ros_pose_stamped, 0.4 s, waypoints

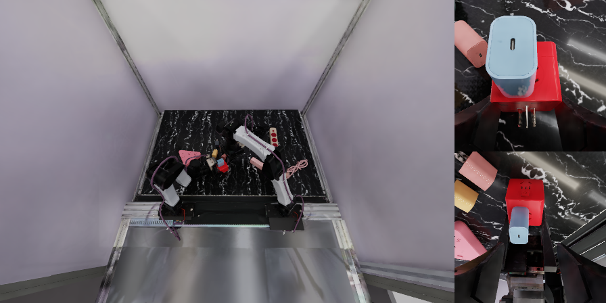R 271 21 148, -1 0 -100, -85 -52 0, 62. L 252 70 31, 46 -84 -30, -87 -48 3, 60. Camera -168 -2 964, 50 2 -86, 1 -100 -2
right_pose: {position: {x: 0.2707, y: 0.0211, z: 0.1478}, orientation: {x: 0.872, y: -0.489, z: -0.003, w: 0.000}}
right_gripper: {position: 0.0624}
left_pose: {position: {x: 0.2517, y: 0.0698, z: 0.0308}, orientation: {x: 0.698, y: -0.403, z: 0.505, w: 0.309}}
left_gripper: {position: 0.0596}

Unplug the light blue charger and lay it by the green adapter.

right_pose: {position: {x: 0.2738, y: 0.0528, z: 0.1168}, orientation: {x: 0.867, y: -0.499, z: 0.000, w: -0.012}}
right_gripper: {position: 0.0634}
left_pose: {position: {x: 0.2568, y: 0.0706, z: 0.0312}, orientation: {x: 0.693, y: -0.391, z: 0.525, w: 0.303}}
left_gripper: {position: 0.0192}
